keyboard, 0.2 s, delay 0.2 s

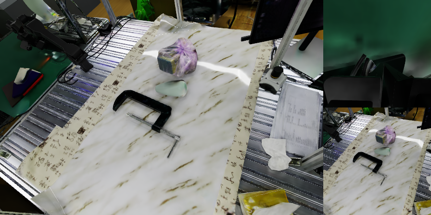R -1108 694 1127, -32 85 42, -83 -46 30, 1. Camera 686, -15 83 53, 98 18 0

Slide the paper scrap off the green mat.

> a3 f1 w1 i1 q1
